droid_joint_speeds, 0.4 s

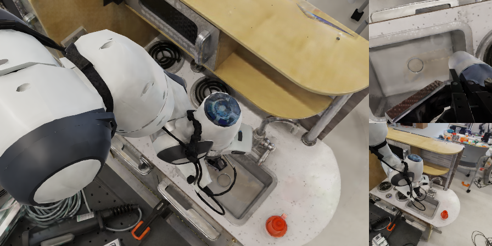R joints -8 43 -1 -121 19 163 -21, 535 -87 98, -1 10 -100, 10 99 9, 4. Camera 267 -284 1062, 29 29 -91, 71 -71 0

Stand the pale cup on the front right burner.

[0.20, -0.01, 0.02, 0.02, -0.08, -0.01, 0.04, 1.00]
